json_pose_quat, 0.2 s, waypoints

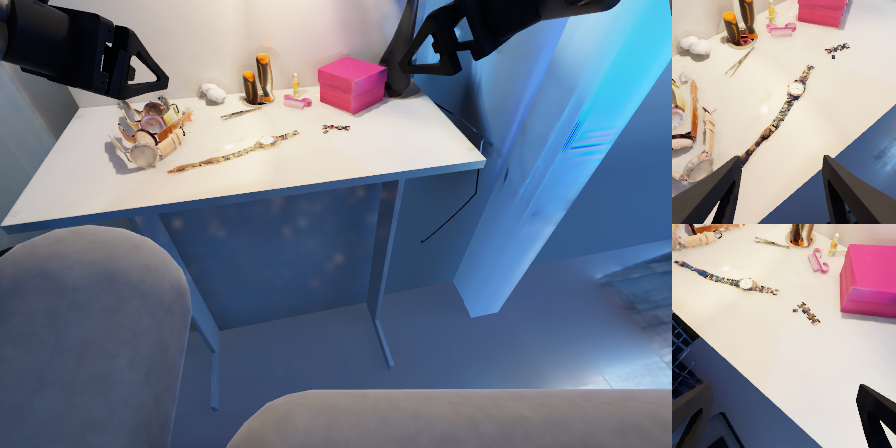R 528 -57 193, 49 62 -61, 79 -62 0, 89. L 464 289 190, 72 -33 -61, -42 -91 -1, 51. Base. Camera 64 62 348, 70 0 -72, 0 -100 0
{"right": {"position": [0.528, -0.057, 0.193], "rotation": [0.191, -0.808, -0.393, -0.396], "gripper": 0.089}, "left": {"position": [0.464, 0.289, 0.190], "rotation": [0.091, 0.874, -0.197, 0.434], "gripper": 0.051}, "base": [0.000, 0.000, 0.000]}

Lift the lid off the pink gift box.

{"left": {"position": [0.464, 0.289, 0.189], "rotation": [0.092, 0.874, -0.197, 0.434]}, "base": [0.010, 0.002, -0.007]}
